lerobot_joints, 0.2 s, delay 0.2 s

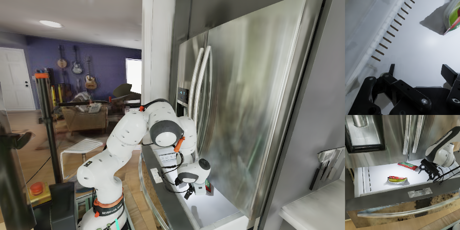R joints -55 35 39 -139 8 167 39, 494 -40 -148, 15 37 -92, 91 32 28, 88. Camera -84 -608 594, 54 80 -25, 83 -55 7
{"j1.pos": -54.6, "j2.pos": 35.3, "j3.pos": 39.2, "j4.pos": -138.9, "j5.pos": 8.0, "j6.pos": 166.6, "j7.pos": 38.9, "grip.pos": 100}

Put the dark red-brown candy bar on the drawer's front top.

{"j1.pos": -65.7, "j2.pos": 45.5, "j3.pos": 48.0, "j4.pos": -135.4, "j5.pos": 16.1, "j6.pos": 162.5, "j7.pos": 37.1, "grip.pos": 100}
